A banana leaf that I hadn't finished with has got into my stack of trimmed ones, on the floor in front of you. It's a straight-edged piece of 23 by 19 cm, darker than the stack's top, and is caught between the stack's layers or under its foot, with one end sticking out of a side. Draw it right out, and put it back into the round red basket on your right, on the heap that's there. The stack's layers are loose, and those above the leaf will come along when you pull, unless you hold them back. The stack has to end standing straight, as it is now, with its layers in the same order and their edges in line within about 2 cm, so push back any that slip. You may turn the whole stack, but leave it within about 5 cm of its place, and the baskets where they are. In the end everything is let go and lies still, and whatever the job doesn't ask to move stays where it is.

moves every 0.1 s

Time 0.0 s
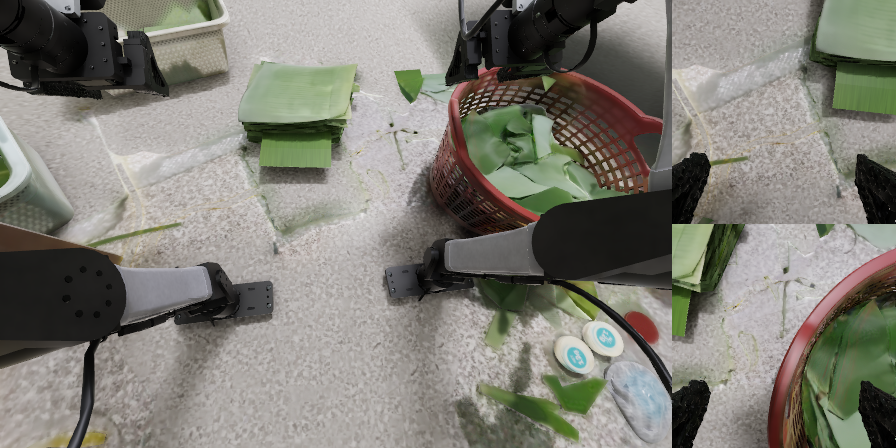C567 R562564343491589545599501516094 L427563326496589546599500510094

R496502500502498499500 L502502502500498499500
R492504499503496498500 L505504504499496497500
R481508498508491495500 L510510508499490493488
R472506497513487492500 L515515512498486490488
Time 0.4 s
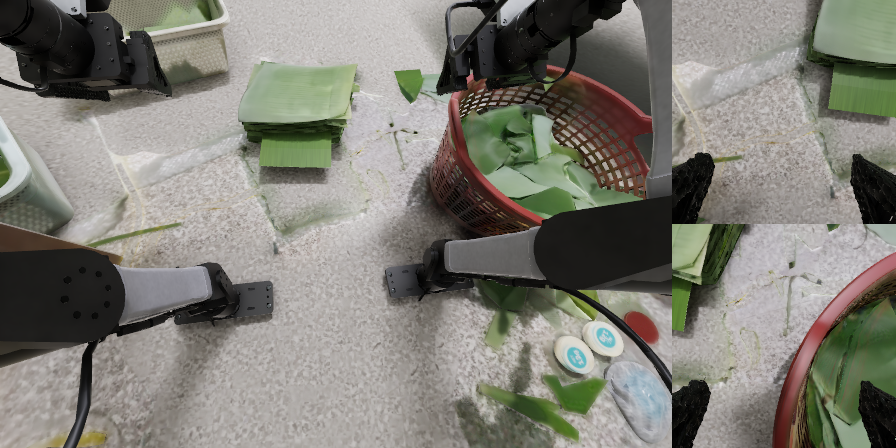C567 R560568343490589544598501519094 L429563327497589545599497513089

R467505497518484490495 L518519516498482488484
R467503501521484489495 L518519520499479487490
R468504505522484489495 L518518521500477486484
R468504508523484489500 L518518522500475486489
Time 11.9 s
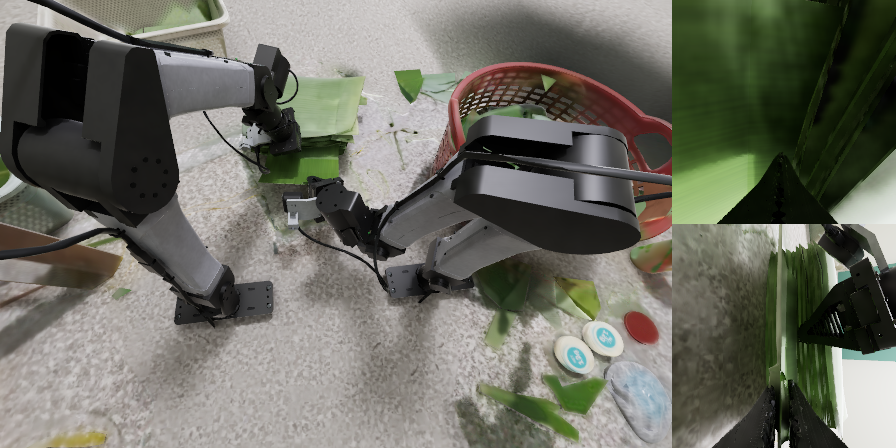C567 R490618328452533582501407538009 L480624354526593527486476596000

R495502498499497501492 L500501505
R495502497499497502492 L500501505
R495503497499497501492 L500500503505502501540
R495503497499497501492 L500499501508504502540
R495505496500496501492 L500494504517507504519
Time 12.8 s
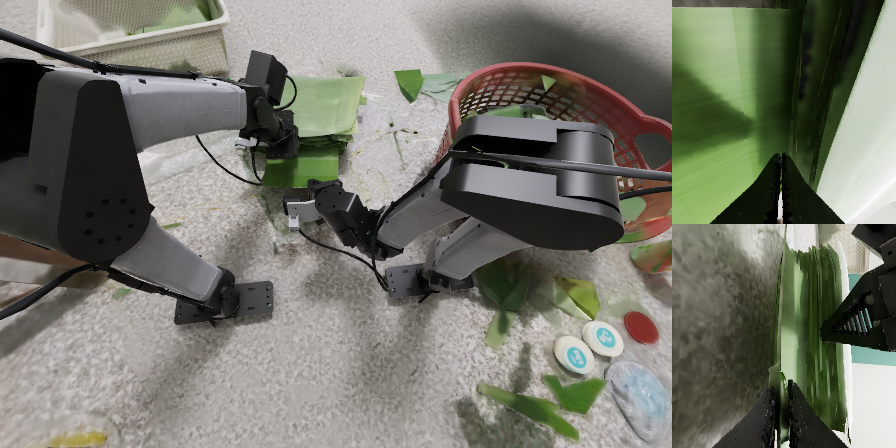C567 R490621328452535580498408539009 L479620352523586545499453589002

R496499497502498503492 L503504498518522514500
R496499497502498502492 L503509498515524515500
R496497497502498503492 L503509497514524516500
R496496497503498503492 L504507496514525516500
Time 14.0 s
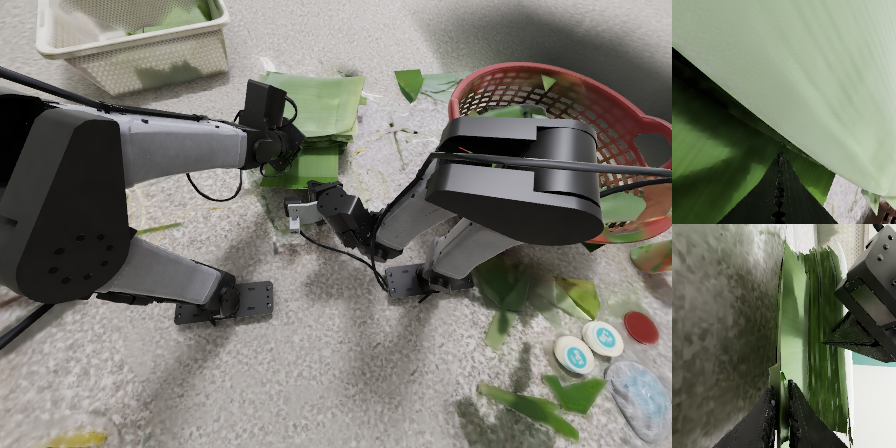C567 R490622327451534580498407538009 L480620353524572565567439543000

R497498499 L506505495516526516500
R497499499 L507503496516526516500
R497499499 L508502496516526515500
R497499499 L508502496516527515500
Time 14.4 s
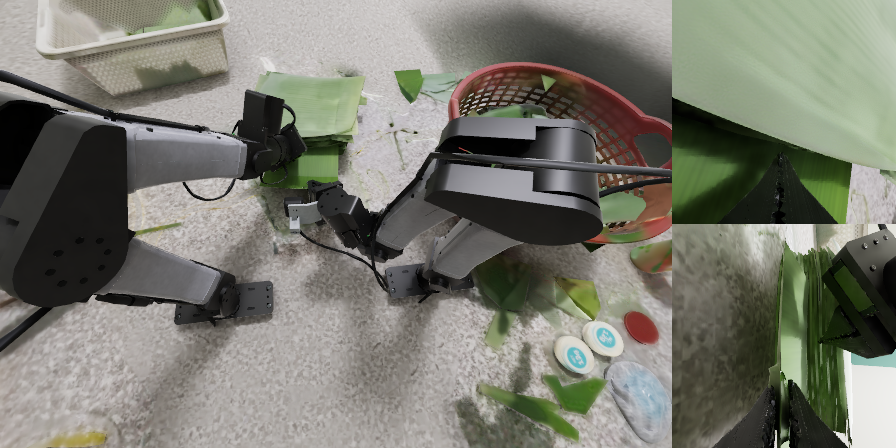C567 R490622327451533580498407538009 L480620353525568569581446524000

R497499499 L509502495515528515500
R497499499 L509503496516528514500
R498499499 L508504497516528514500
R498499499 L508507498515527513500
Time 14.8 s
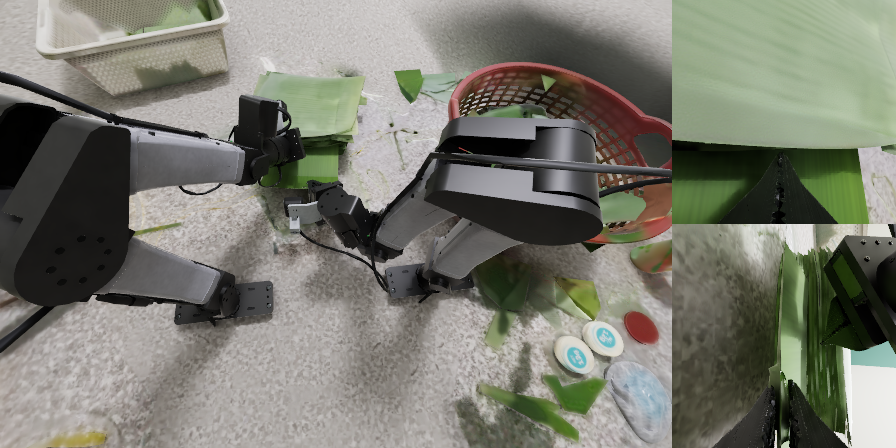C567 R490622327451533580498407537009 L481619354531562572591459496000

R498499499 L508510500514526512500
R498500499 L509513499511523509500
R498500499 L508516497509520508500
R498500499 L508514497509519507500
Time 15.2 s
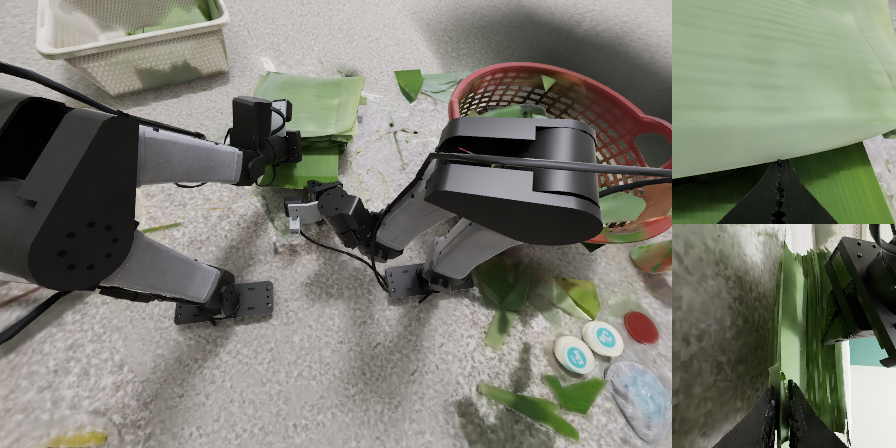C567 R490622327450533580498407537009 L481619356537558573592469477000

R498500499 L508513497507515505500
R498500499 L508513497504512503500
R498500499 L508512497503509501500
R498500499 L508512497502507501500
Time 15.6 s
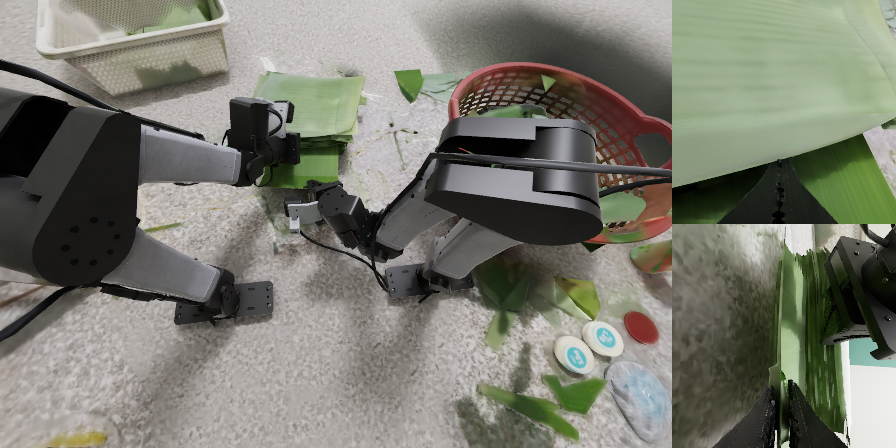C567 R490622327450533580498407537009 L481619356539557572592473471000

R498500499 L508512497502507500500
R498500499 L508512497501506500500
R498501499 L507512497501506500500
R498501499 L508512497501506500500
R498500499 L507513495501507500500
R498501499 L508514492501508500500
R498501499 L508516488501509500500
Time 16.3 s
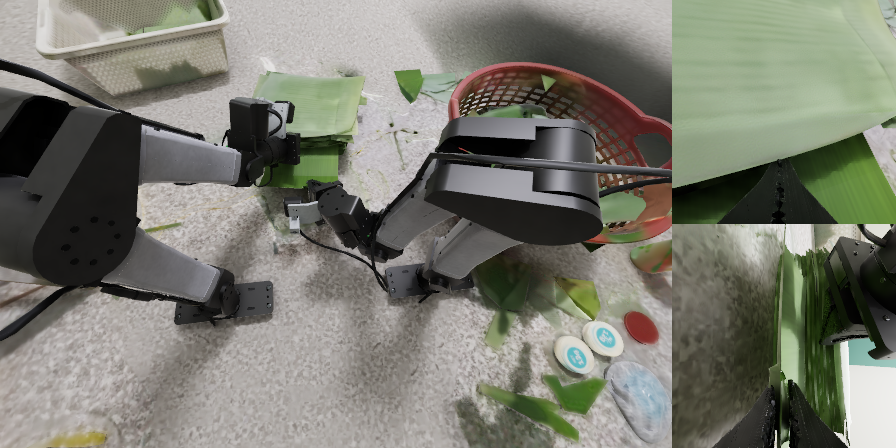C567 R490622327450533580499407537009 L481619356540556572592474470000

R498501499 L508518484501510500500
R498501499 L508521485500510500500
R498501499 L508524486498509499500
R499502498 L508525488497509499500
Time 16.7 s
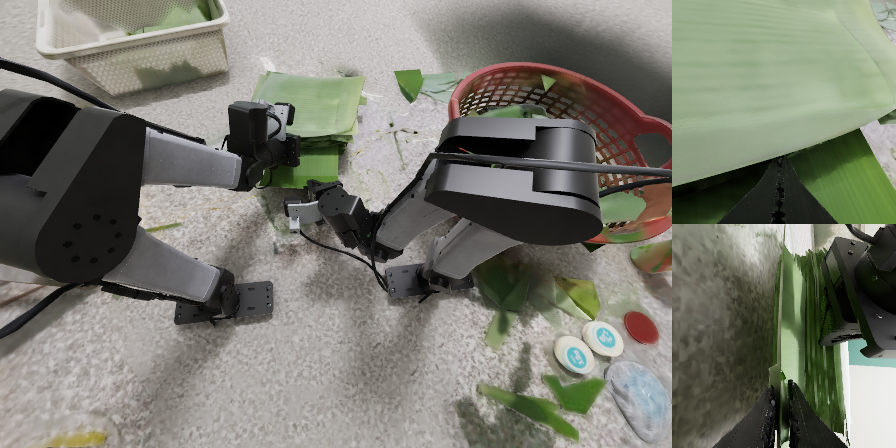C567 R490621328450533580499407537009 L481619356541554574591475467000

R499503498 L508525489496508500500
R498505496499499499492 L507523491496507500500
R497507494499498498492 L507521494497506500500
R494509488498495497492 L505517498499505500500
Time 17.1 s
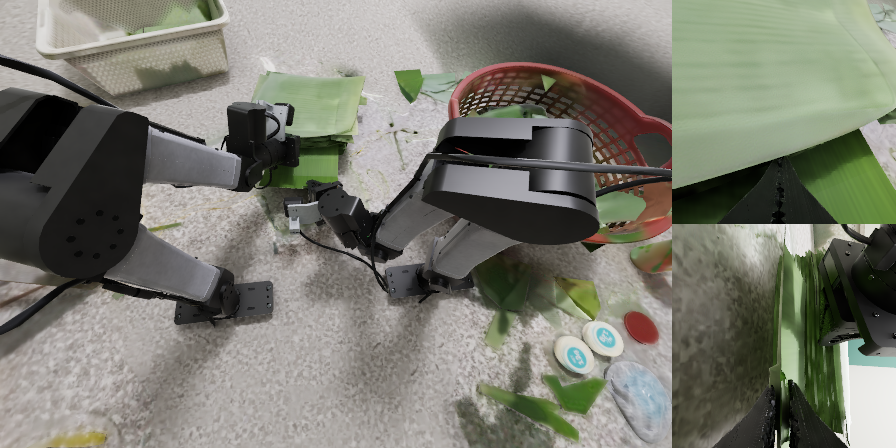C567 R490622327450532580499407537009 L481619356542553574591475466000

R490512483497491497492 L505513501501504501500
R489512476496490497492 L504511503502504501500
R488512472495489497492 L504509504502503501500
R488510473495490497492 L504509504503503501500
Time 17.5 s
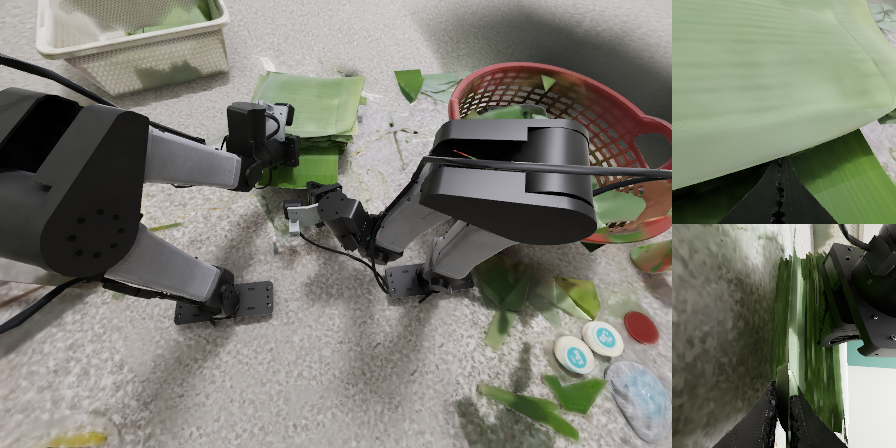C567 R490622326450532581498407535009 L481619356542553574591475466000

R488512469494489497492 L505509504503504501500
R488513466493489497492 L505509504502504500500
R488514463492488496492 L505509504502504500500
R488515460491487496492 L505509504502504501500
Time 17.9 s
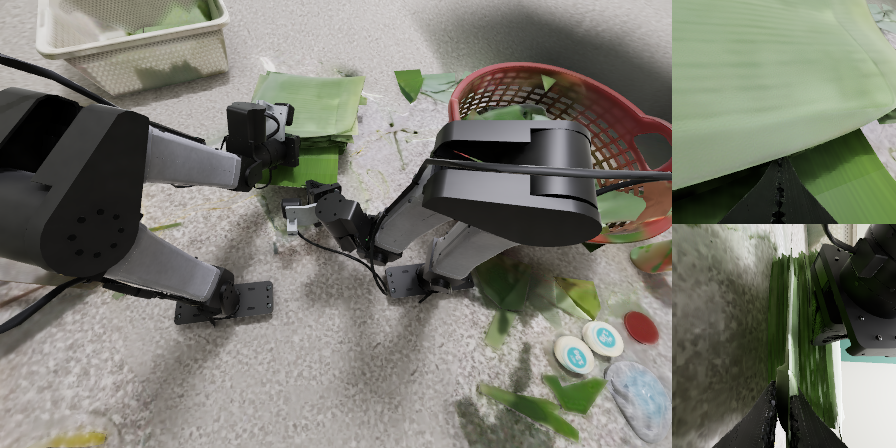C567 R489620326452530582500406534009 L481619356543553573590475466000

R488517459491486495492 L505509504502503501500
R488519457491486495492 L505509504502503501500
R487519455491485496492 L505509504502503501500
R486518454491484496492 L503509505503502501500
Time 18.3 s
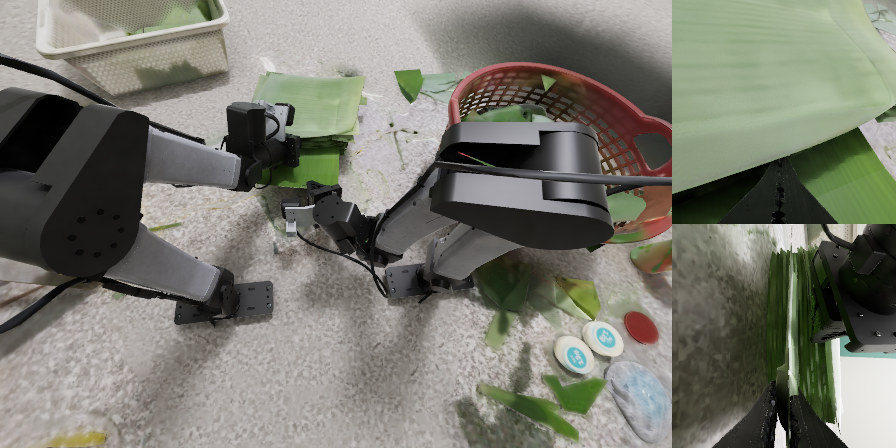C567 R490620325454530584501406534009 L482619356544552573590473464000

R485518455491483496492 L502509505503502501500
R485518456491482496492 L501509506503501502500
R484519457490482496492 L501510506503501502500
R484519458490482496492 L501510506503501502500
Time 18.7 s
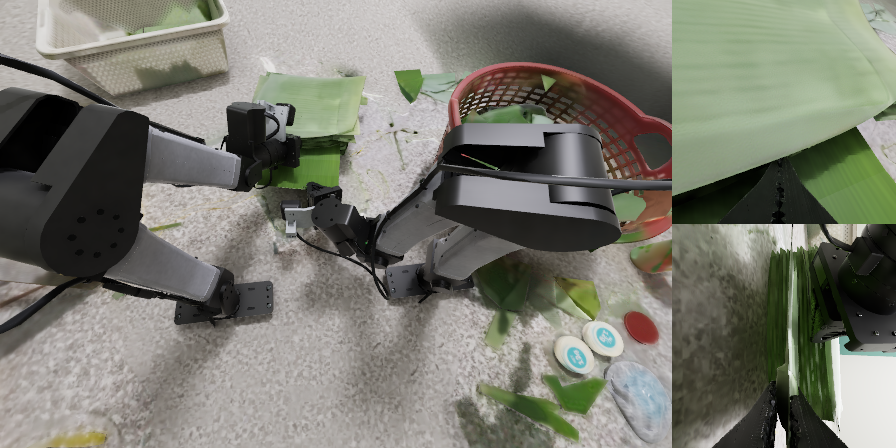C567 R490619325455530584501406534009 L482619355545552572589473464000

R484519458491482496492 L501510506503501502500
R484518459491482496492 L501510506503501502500
R484518460491482497492 L501509506503501502500
R484518460491482497492 L500509506503501502500
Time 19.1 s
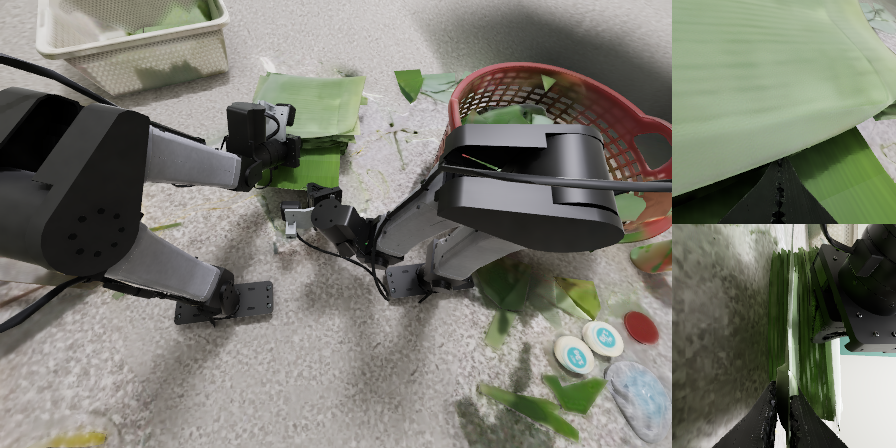C567 R490620324455530584501406534009 L483619355546552572589473463000

R484518460491482497492 L500509506503501502500
R484518460491482497492 L501509506503501502500
R484518461491482497492 L501509506503501502500
R484518461491482497492 L501509506503501502500
R486518464491483496492 L501509505503501502500
R489519467491484496492 L501510504502501502500
R493519473492486496492 L502512498500502503500
R497520479492488495492 L503514492498502503500
R501521485492490495492 L503516489497503503500
R505520490493492495492 L503519485496503503500
R506519492494494495492 L503522486496503503500
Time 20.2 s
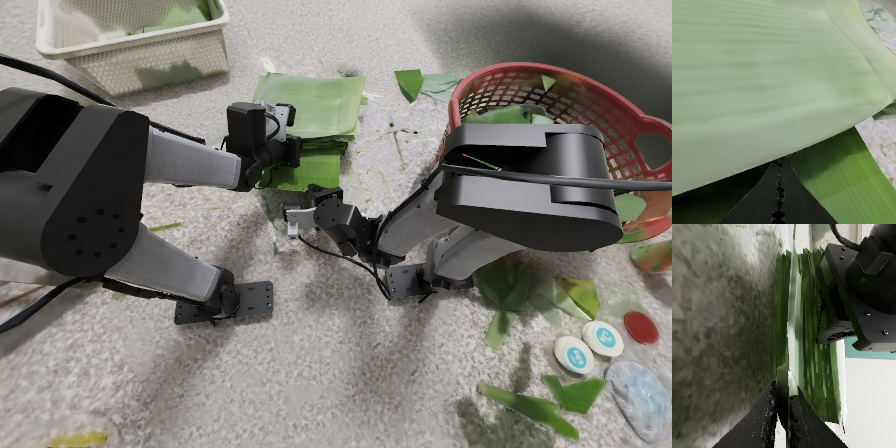C567 R491621324454532583500407536009 L483619355546552572589473463000

R507518494495495494492 L503525487496503503500
R506517493495496494492 L503526488496503503500
R506517493496496493492 L503527490495503503500
R506516493496497493492 L503526492495503503500
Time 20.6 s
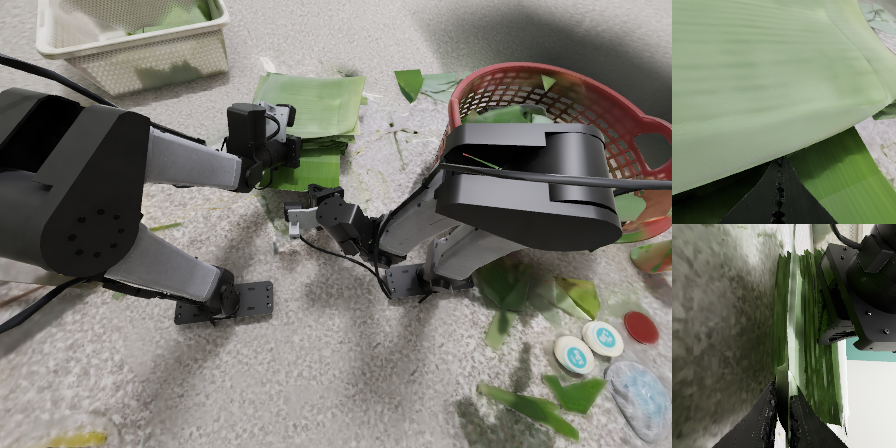C567 R491621324452532582500407536009 L483619355545552572589473463000

R506516493496497494492 L503526494495503503500
R504517491495496494492 L503526495495503503500
R503517489495494494492 L503525495495503503500
R498518484494491494492 L502522497497502503500
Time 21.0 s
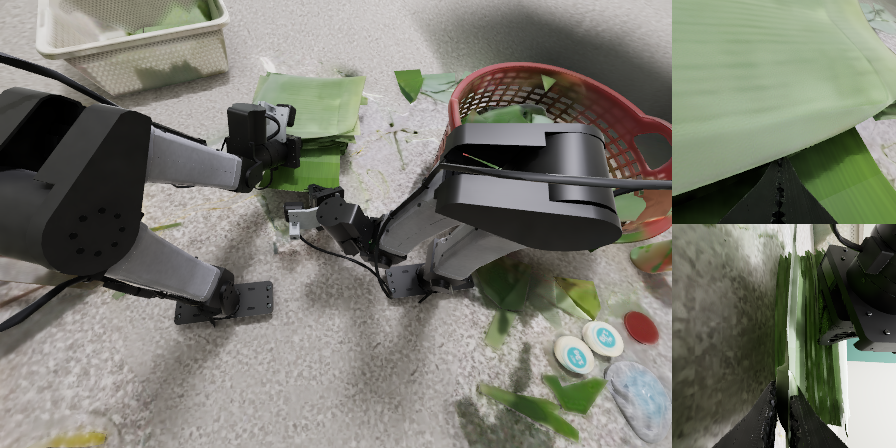C567 R491621324452532581500407537009 L483619355545552572589473463000

R493520479494488494492 L502519500498502502500
R488521474493485494492 L500515504500501502500
R484522469492481494492 L499511507502500502500
R482522462491480494492 L499509508503499502500
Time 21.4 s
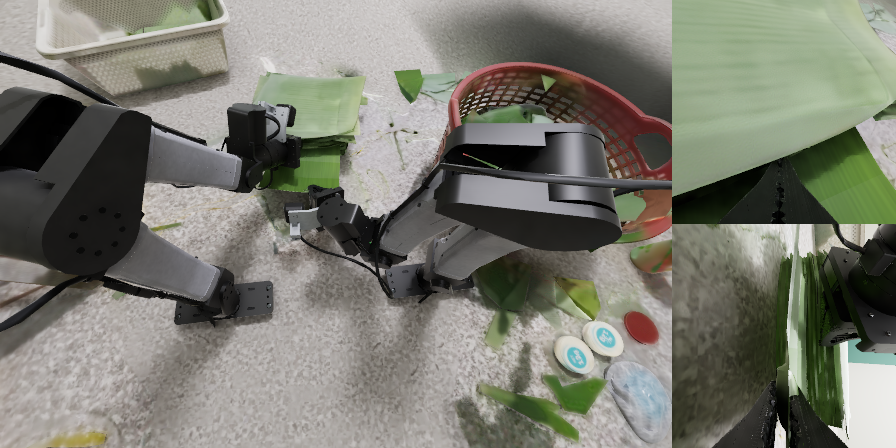C567 R491622324451533581499407537009 L483620355545552572589473463000

R480521457490479495492 L500507509504499502500
R480521456490479495492 L500507510504499502500
R480521453490479495492 L499507510504499502500
R480520450489479495492 L499507510504499502500
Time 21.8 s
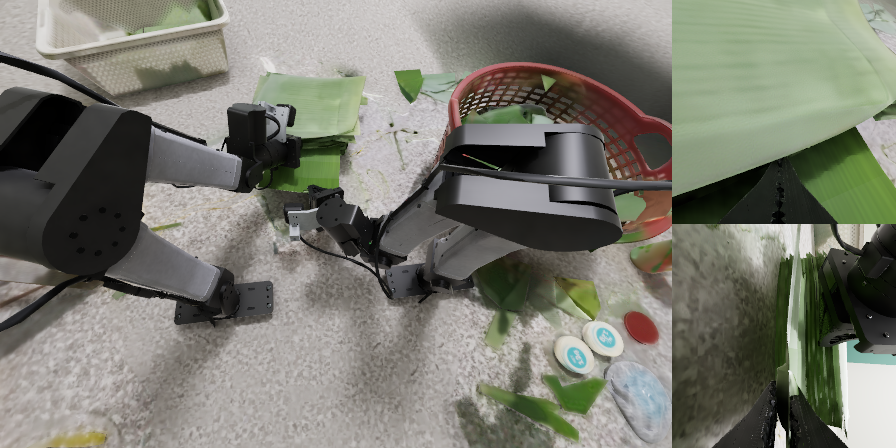C567 R491621324452532581499407536009 L483619355546552572589473463000

R480521447489479495492 L499507510504499502500
R479522445488478495492 L499508510504499502500
R479524445488477495492 L498508510504499503500
R477523444487476495492 L497508511504498503500
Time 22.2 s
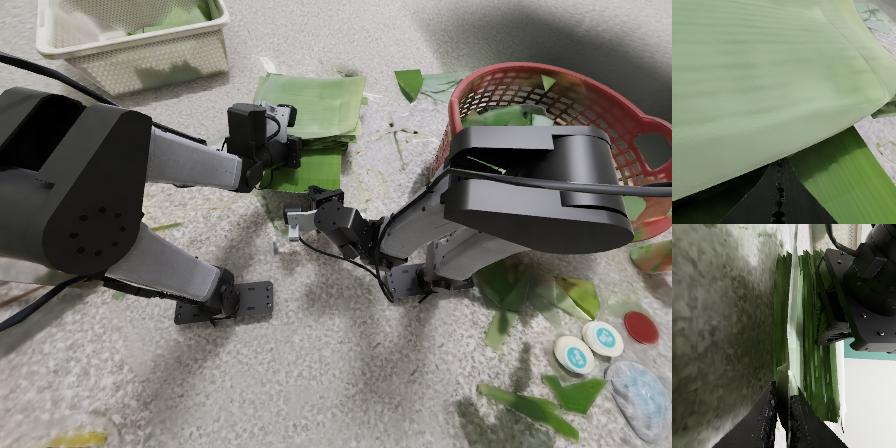C567 R491620322454532583499407535009 L484619355547552571588472462000

R476522442487475496492 L497508511504498503500
R476522442487475496492 L496508511504497503500
R476523444487475496492 L496508512504497504500
R476523446487475496492 L495508512504496504500
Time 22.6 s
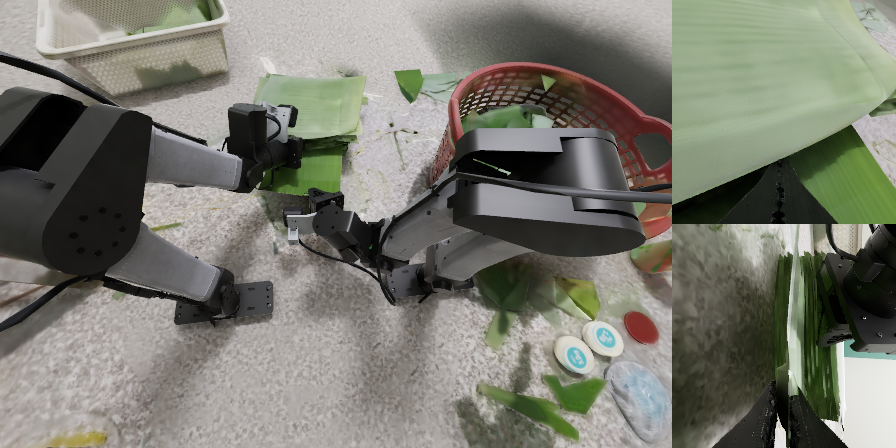C567 R491620321454532583499407536009 L484619354548551571587472461000

R476522447487475496492 L494508512504496504500
R476522448487475496492 L494508513504496504500
R476522449487475496492 L493508513504496504500
R476522450488475496492 L493508513504496504500
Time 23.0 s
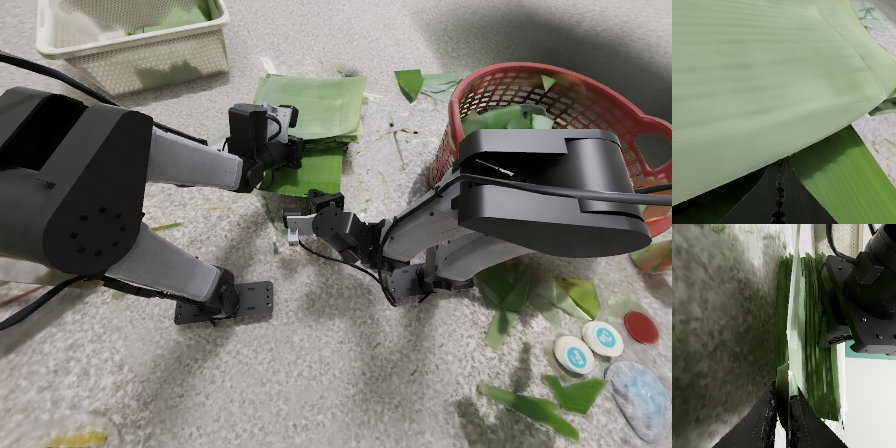C567 R491620320454533583499407536009 L485619354549551571587472461000

R476522450488475496492 L493508513504496504500
R476522450488475497492 L493508513504496504500
R476522451488475497492 L493508513504496504500
R476522451488475497492 L493508513504496504500
R476522451488475496492 L493507513504496504500
R476522451488475496492 L493508513504496504500
R476522451488475496492 L493508513504496504500
R476522452488475497492 L493507513504496504500
R477522449487475496492 L492508514504495504500
R477522445487475496492 L490508514505495505500
R477524439485474496492 L487509516505494505500
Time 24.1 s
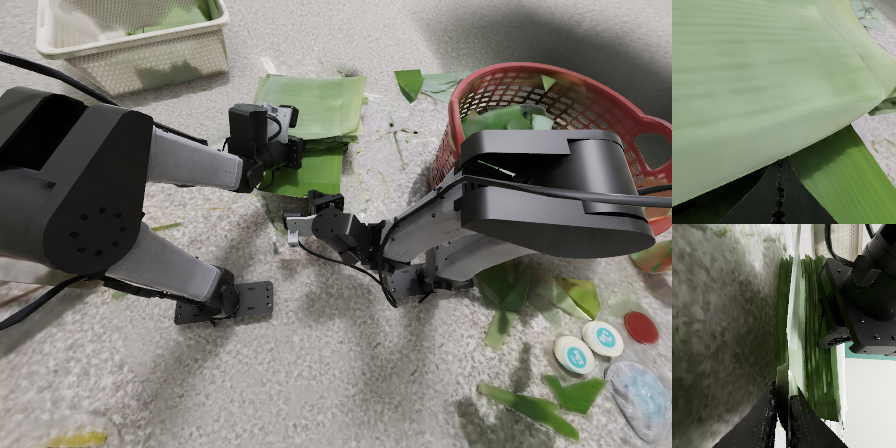C567 R491620319454533582500407537009 L485619354549551570587471460000

R478525433484473495492 L484509517505492506500
R477526435484473495492 L483510518505492506500
R477526431483472494492 L481510519506490506500
R477527434483472494492 L480511520505490507500
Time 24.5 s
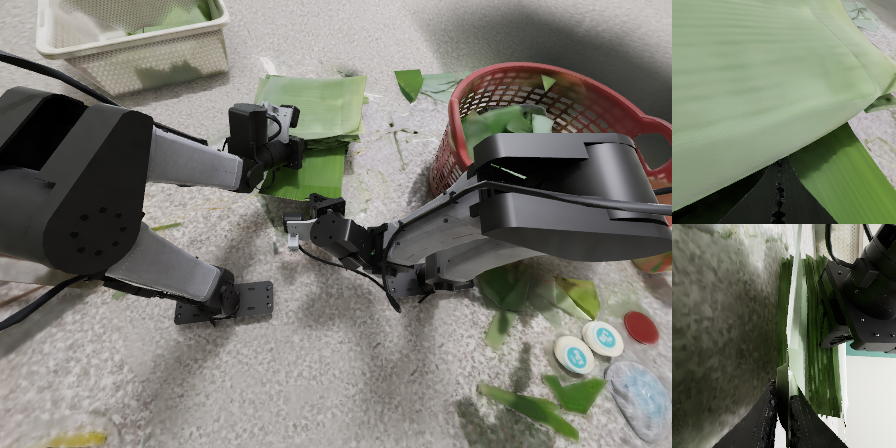C567 R492620317455533583500407537009 L486619354552550569586470458000

R478526431483472495492 L477512520505489507500
R477527435483472495492 L477512520505488508500
R479524433483473495492 L476512520505488508500
R481521430482474496492 L476512521505488508500
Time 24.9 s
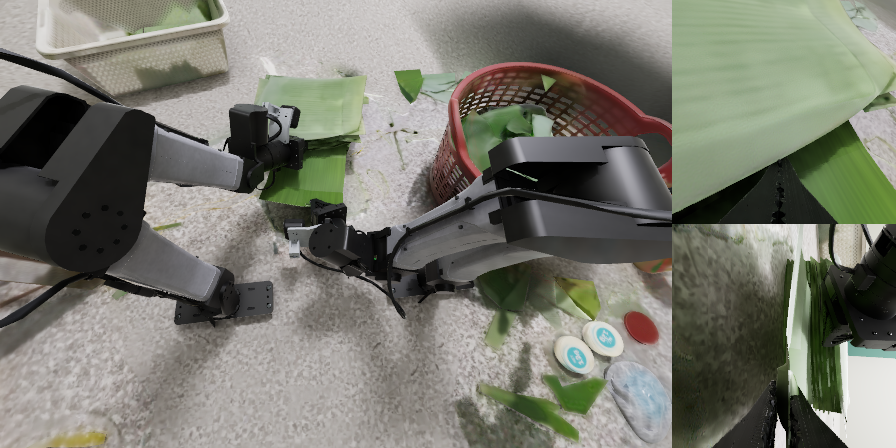C567 R493620313455535582499408539009 L486619354552550569585470458000

R483518428481475496492 L476511521505488508500
R481520433481475496492 L476511521505488508500
R482520433481476496492 L475511521505488508500
R484518435482478496492 L475512521505487508500
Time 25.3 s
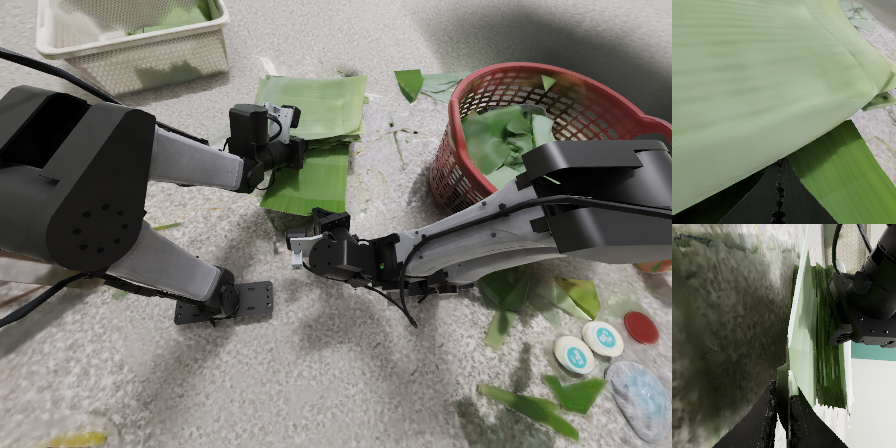C567 R494619307453537580498409542009 L487619354553550569585470457000

R485513436482480498492 L475512521505487508500
R485514441482480497492 L475511521505487508500
R486514444482481497492 L474512521505487508500
R487513449484482497492 L474511521505487508500
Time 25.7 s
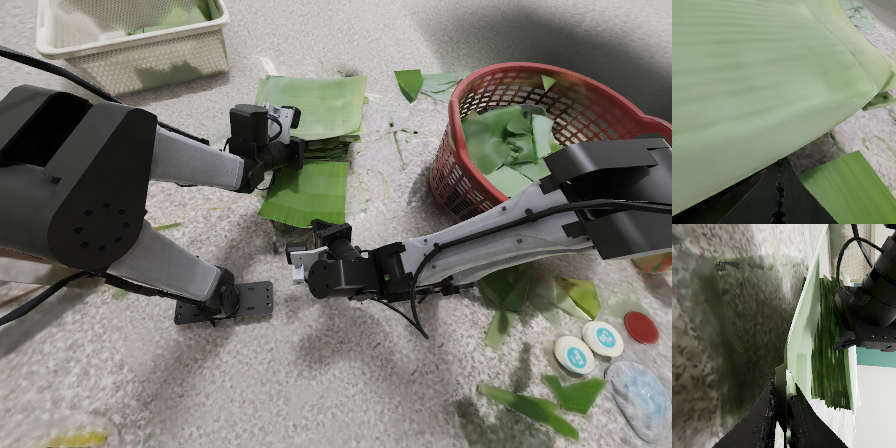C567 R492620296445543572494413548009 L487619354553550568585469457000

R489511454485485497492 L474510521506487508500
R504504482492498496492 L475510521506487508500
R511503498497504495492 L475510521506487508500
R513501499499505495492 L474510521506487508500
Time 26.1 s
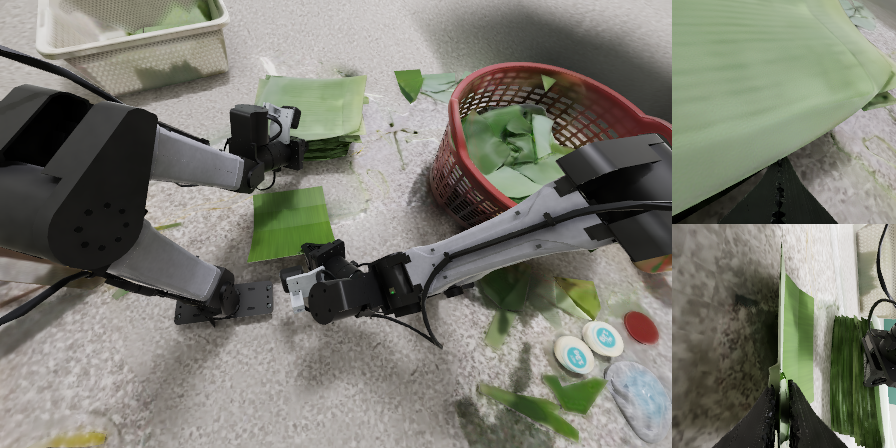C567 R489622286438551559489419557009 L487620354553550568585469457000

R513499499500505496492 L474510521506487508500
R512497500501505496492 L474510521506487508500
R511497503502506496492 L474510521506487508500
R510497506503506496492 L474509521506487508500
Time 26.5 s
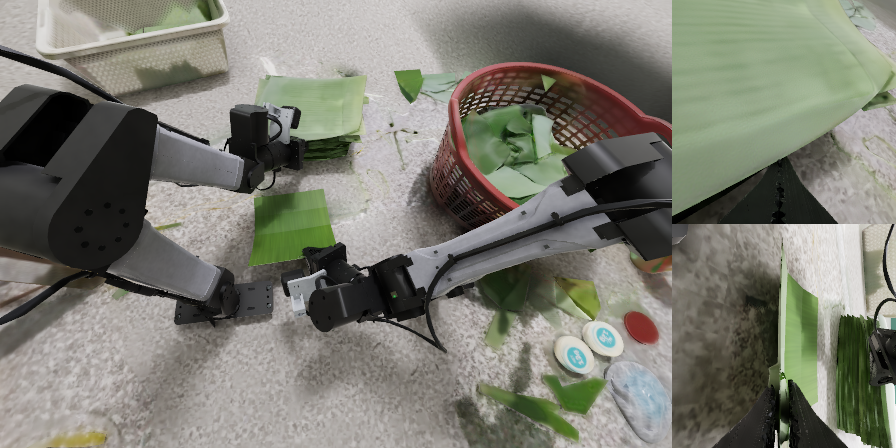C567 R490622284438553558488421560009 L487620354553550568585469457000

R510498507504505496492 L474510521506487508500
R511498508505505496492 L474510521506487508500
R510498508505505496492 L474510521506487508500
R510498508505504496492 L475509521506487508500
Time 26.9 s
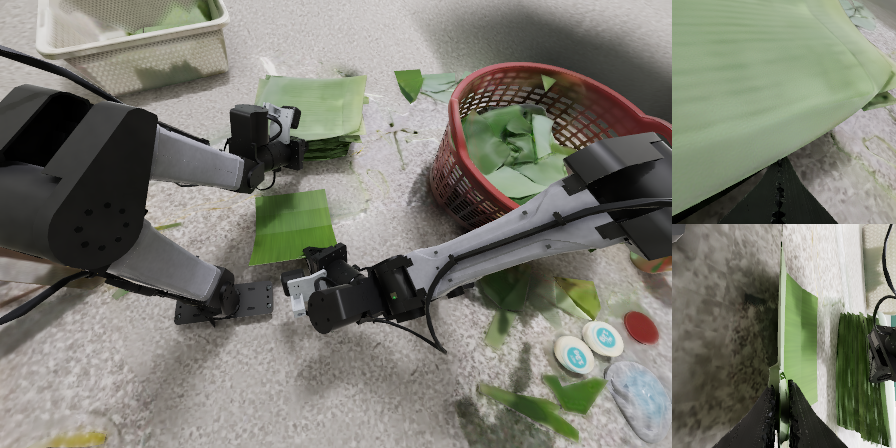C567 R490622284439553559489420560009 L487620354553550568585469457000

R509499507504504497492 L474510521506487508500
R508501506503502497492 L474510521506487508500
R506501504502501497492 L474510521506487508500
R503501502 L474510521506487508500
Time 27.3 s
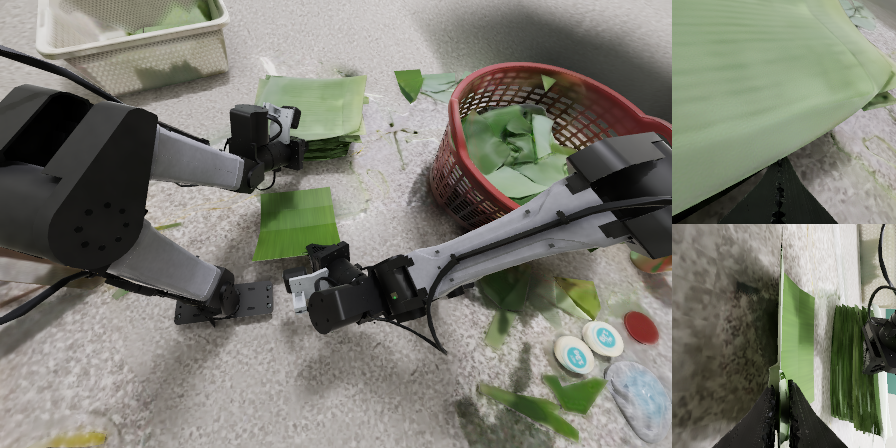C567 R492621286442552562489419558009 L487620354553550568585469457000

L474510521506487508500
L474510521506487508500
L474509521506487508500
L474509521506487508500
L478510517505490507500
L482510513504492506500
L490511506502497504500
L498511499501502502500
L500512493500503501500
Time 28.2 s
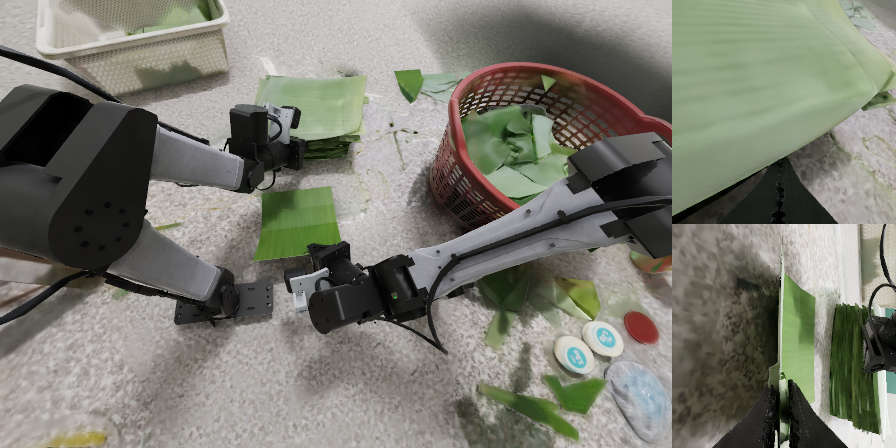C567 R492621286442552563488419557009 L487620354553550568585469457000

L503512487500505500500
L503514482500504501500
L503515478500504501500
L506521478501500505500
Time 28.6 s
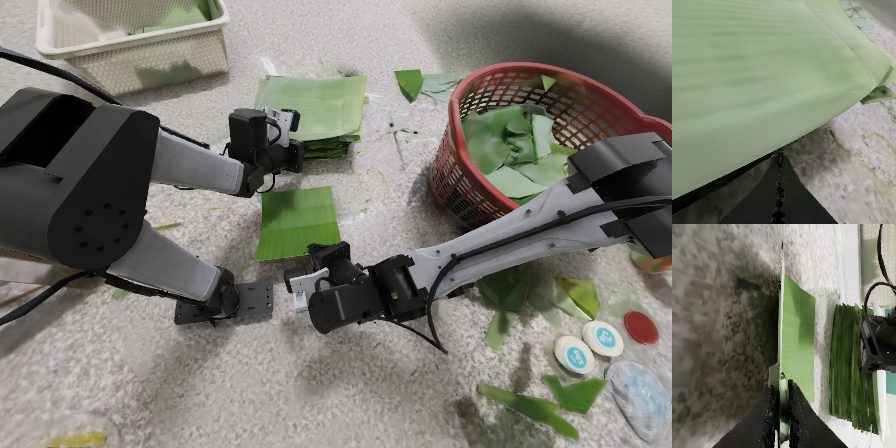C567 R492621286442552563488419557009 L486621352552550569585470457000

L510524482503498507500
L515522490507495509500
L513525497509491510500
L510532499509488512500
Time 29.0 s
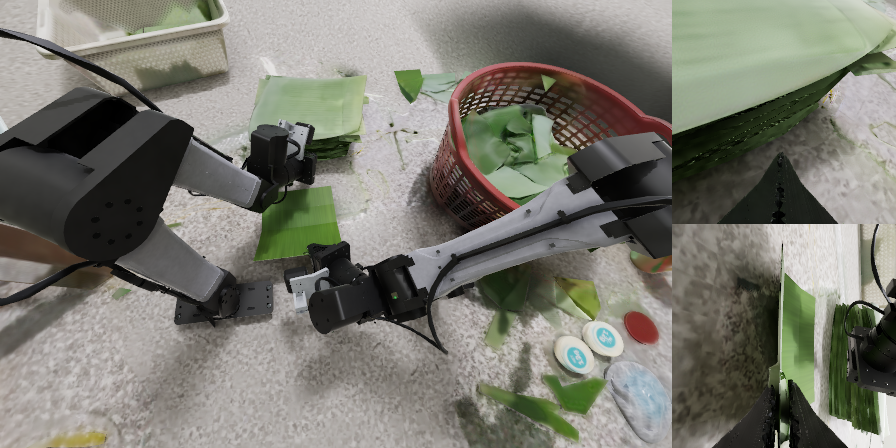C567 R492621286442552563488419557009 L493627349545551573589481458000

L508532499509486512500
L505527501510485511500
L503523503511485511500
L500517507509487507500
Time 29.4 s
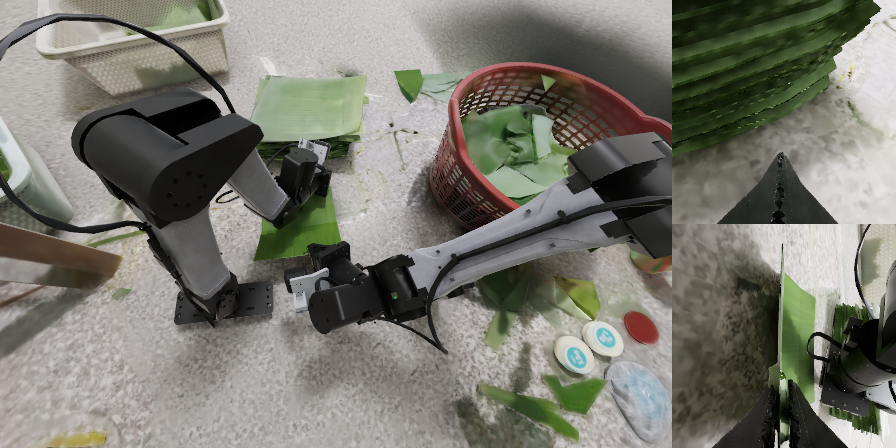C567 R492621286442552563488419557009 L497636348530551581594497467000

L498510511508490504500
L497503514506494501500
L497504513504497500500
L497506512
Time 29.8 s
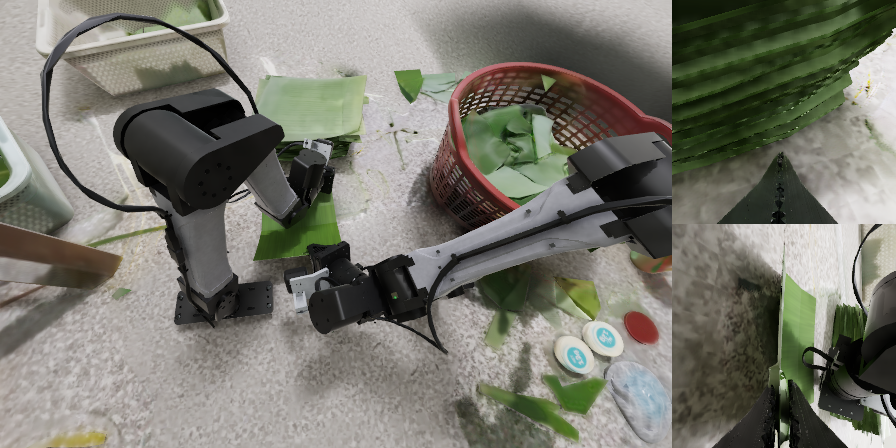C567 R492622286442553562488419557009 L497636353523547585596501473000

L495509511501499501500
L487508512501496502500
L482507512501494503500
L475505514502491504500
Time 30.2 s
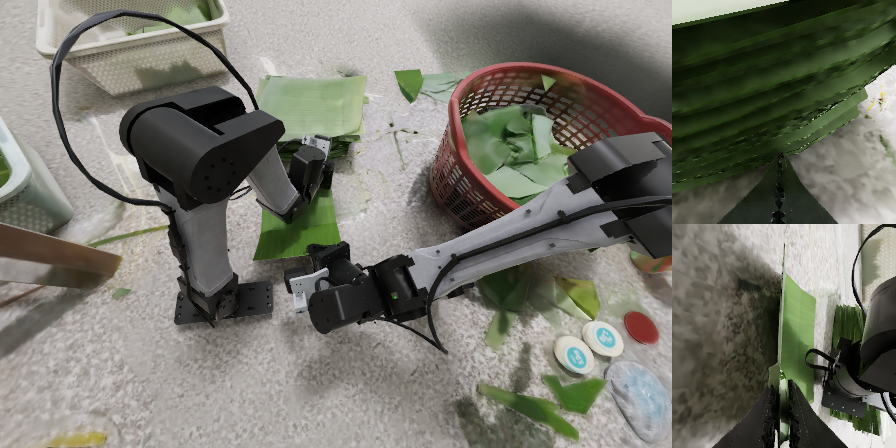C567 R492621286442552562488419557009 L496636356521546586597500476000

L468503518504487504500
L463502523504485505500
L460500528505484505500
L462496532506485504500
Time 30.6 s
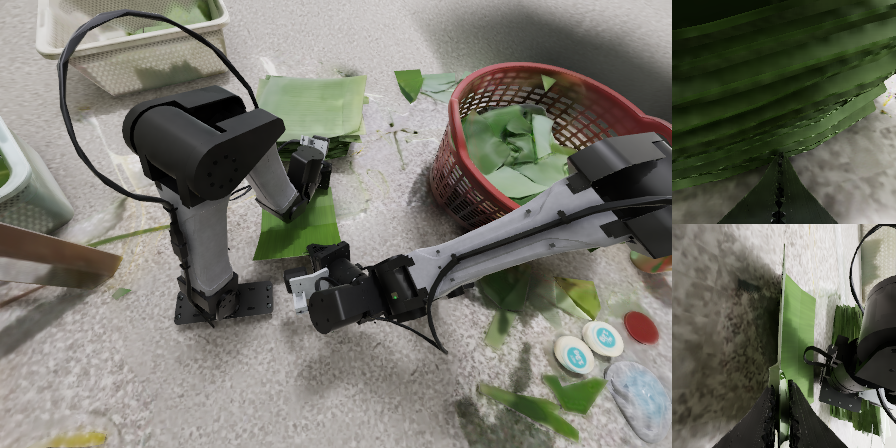C567 R492621286442552562488419557009 L494638356519547586597501477000

L463494535507486503500
L462493539507486503500
L500500500500500500500
L500500500
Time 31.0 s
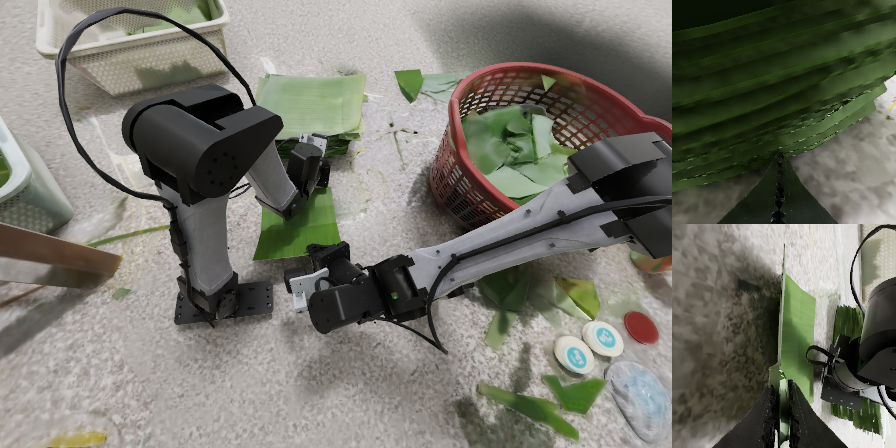C567 R492621286442552562488419557009 L494638358520548586597501477000

L498500499
L498500499
L497497501502498500500
L497494502503498499500
L494488507506495498500
L491481513510493497500
L486474520512490496500
L482467527515488496500
L478460533518485495500
L474453540521482494500
L470447546524480494500
L470447546524480494500
L470447545523480494500
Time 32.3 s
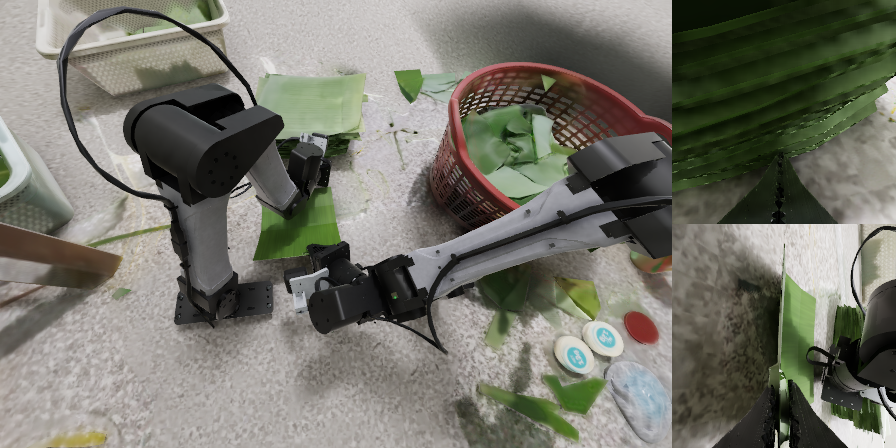C567 R492621286442552562488419557009 L493638358519547586598501478000

L471447544523480493500
L471447542523481493500
L471447542523481493500
L471447542523481493500
L471447542523481493500
L471447542523481494500
L471447542523481493500
L471447542523481493500
L471447542523481493500
L471447542523481493500
L471447542523481493500
L500500500500500500500
hold
L498499501
L498498500
L498497500
L497497500
L498497499502496499500
L498497499504494499500
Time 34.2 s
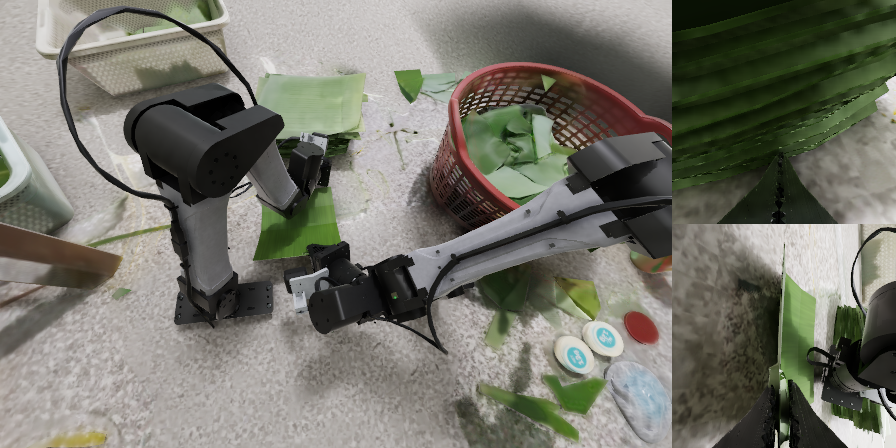C567 R492621286442552562488419557009 L493638359518547586598502479000

L498496499506488498500
L498496499509484497500
L498496500510482496500
L498498500511481496500
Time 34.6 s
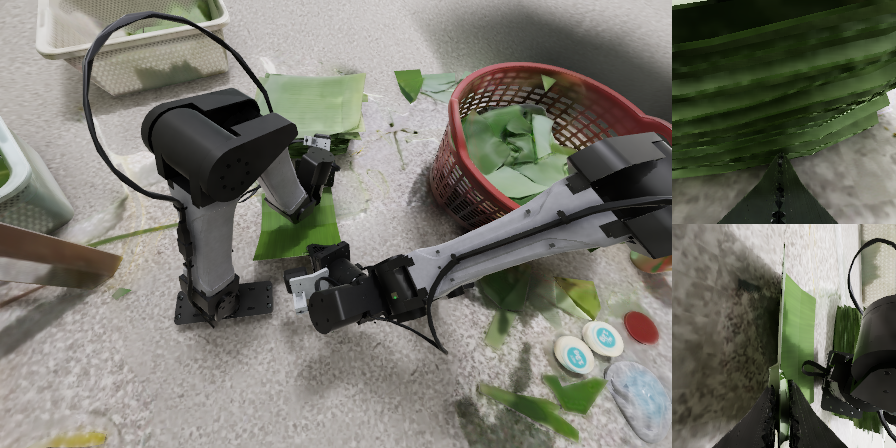C567 R492621286442552562488419557009 L494636358506542591600503492000

L493496505510483496500
L489493509509486495500
L486490513509488495500
L485486516509489494500
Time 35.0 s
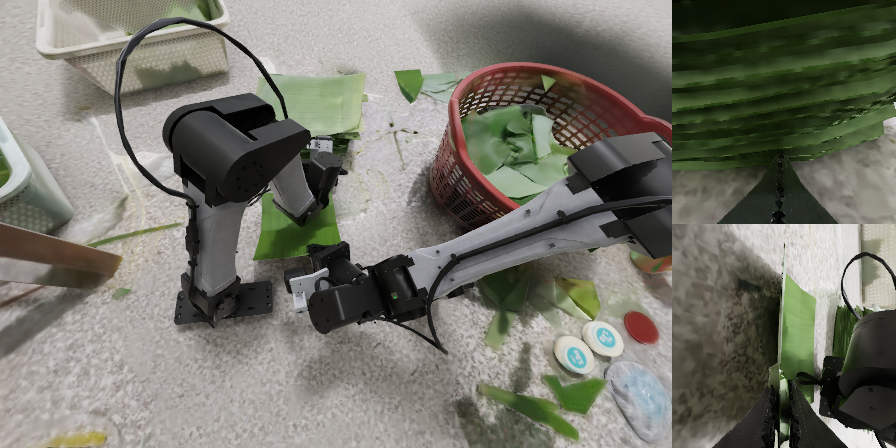C567 R492621286442552562488419557009 L494636358499538592600502500000

L482482521511488494500
L478479525512487493500
L476477529513486493500
L474474533514485492500
L473474536514485492500
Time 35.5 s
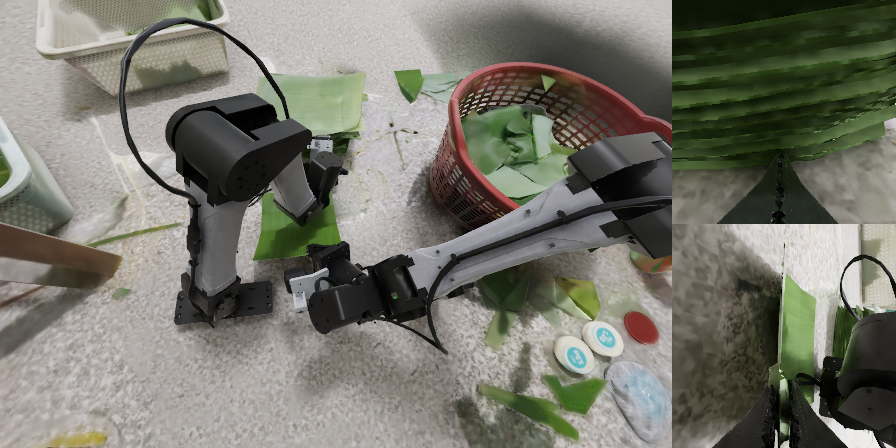C567 R492621286442552562488419557009 L494636359498538593600502501000

L472473538514486492500
L472472538514486493500
L472471538514487493500
L472470537514487493500
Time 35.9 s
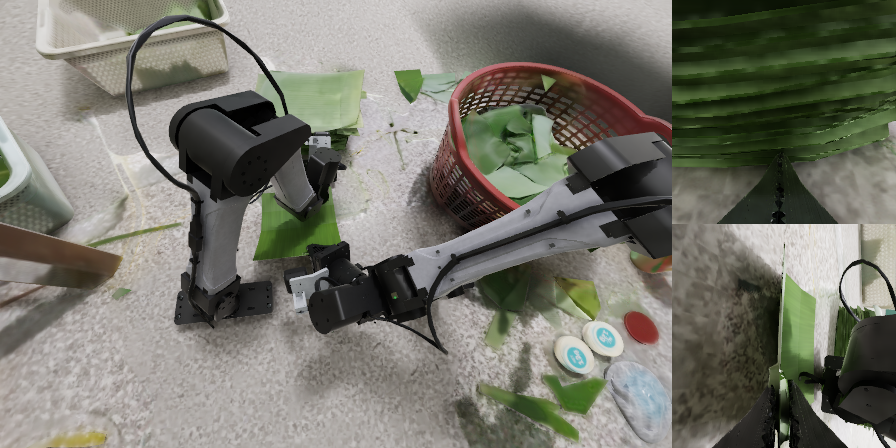C567 R492621286442552562488419557009 L493637362497538593600501503000

L473470537514488494500
L473469538514488494500
L473469538514488494500
L473468539515488495500
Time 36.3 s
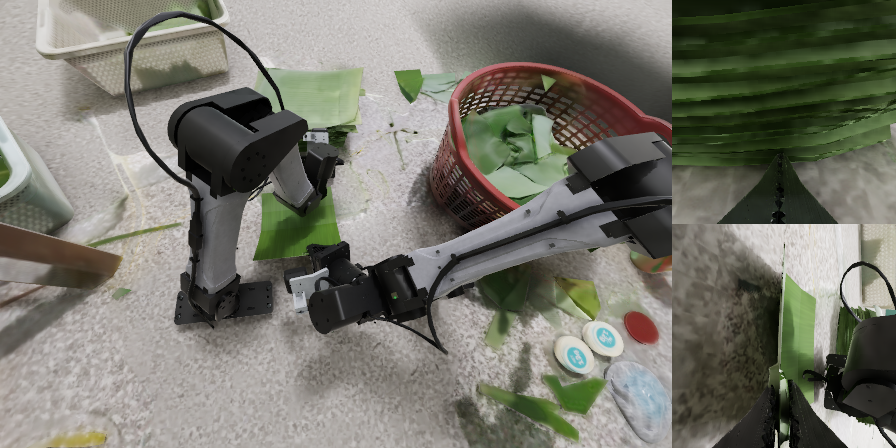C567 R492621286442552562488419557009 L492637365497538592600500503000

L473468538515488495500
L474468536515489495500
L474467535515489495500
L474467536515489495500
